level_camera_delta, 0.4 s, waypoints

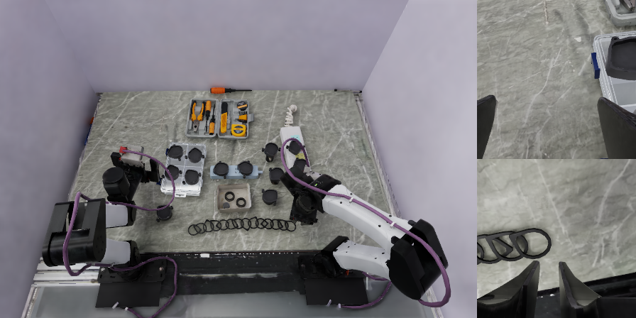R 206 898 326, 8 97 23, 96 -1 -27, 18. L -312 863 523, 12 18 98, 99 8 -14, 88. Camera 953, 1 85 52, 100 -1 0

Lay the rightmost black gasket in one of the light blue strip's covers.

R497527497500500501499 L500500500
